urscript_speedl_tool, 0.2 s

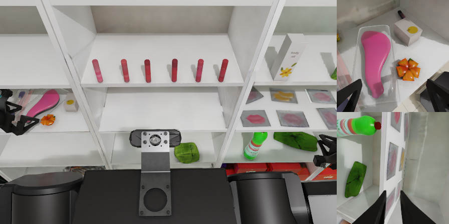R 534 655 436, -20 38 90, -8 -92 37, 21. L -500 646 529, 43 62 66, 82 3 -57, 99. Camera 715, 1 76 65, 100 -1 0

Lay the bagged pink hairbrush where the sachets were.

speedl(in_tool([0.000, 0.000, 0.000, 0.00, 0.00, 0.00]), a=5) # right
rq_move(200) # right
speedl(in_tool([0.091, -0.103, 0.182, 0.40, 0.01, -0.37]), a=5) # left
rq_move(2) # left
